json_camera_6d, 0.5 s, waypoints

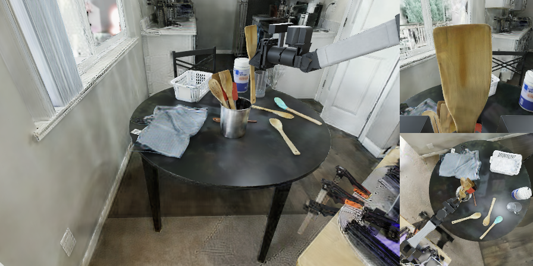R 212 -280 856, -55 -41 73, 84 -30 46, 21. Camera 601, 1 -83 -56
{"arm": {"position": [0.212, -0.280, 0.856], "rotation": [-0.029, -0.863, -0.505, 0.836, -0.298, 0.461], "gripper": 0.021}}

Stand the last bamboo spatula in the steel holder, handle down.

{"arm": {"position": [0.191, -0.321, 0.865], "rotation": [0.022, -0.815, -0.579, 0.821, -0.316, 0.476], "gripper": 0.000}}
